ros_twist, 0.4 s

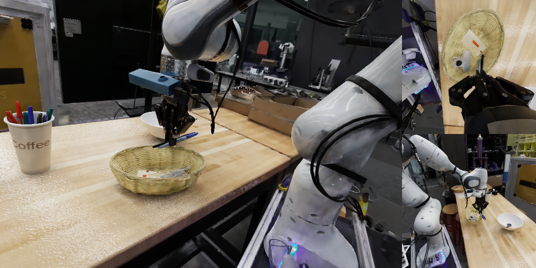R 368 40 95, -1 0 -100, 98 -21 -1, 14. Camera 56 514 350, 40 -84 -37, -86 -48 16

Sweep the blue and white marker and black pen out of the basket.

twist: {linear: {x: -0.091, y: -0.226, z: -0.007}, angular: {x: 0.05, y: 0.04, z: 1.66}}
gripper: {position: 0.000}
